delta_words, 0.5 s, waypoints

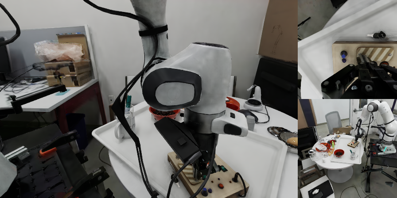R 116 363 305, 0 100 0, -35 0 94, 0. Camera 417, -2 39 92, 100 6 0

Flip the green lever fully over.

R left 2 up 1 near 1 tipaway 0 open 1
